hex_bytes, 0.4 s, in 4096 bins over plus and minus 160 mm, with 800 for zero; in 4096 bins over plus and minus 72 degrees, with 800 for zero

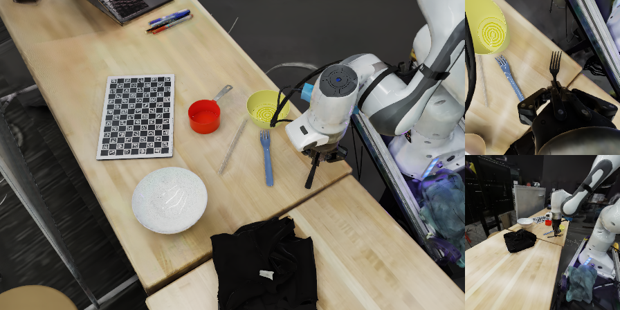R 211 978 660, 4 99 16, 93 2 -36, 8. Camera 1030, 0 82 57, 100 0 0

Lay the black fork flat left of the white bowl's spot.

7FC7FB7EB80E7FE7F7FEC
